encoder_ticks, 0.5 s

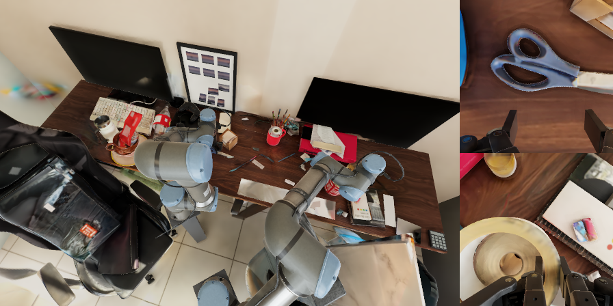R joints -71 -130 -68 -59 86 15, 808 -99 149, 24 1 -97, 5 -100 0, 17. L joints -31 -86 -139 -49 91 8, 278 443 54, -4 -5 -100, 77 -63 0, 67. Camera 77 -209 1194, 22 45 -86, 90 -45 0
1244,572,1279,1375,3030,2220,17,1700,1069,471,1487,3082,2141,67

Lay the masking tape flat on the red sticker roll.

1245,564,1265,1398,3031,2220,40,1700,1069,471,1487,3082,2141,66
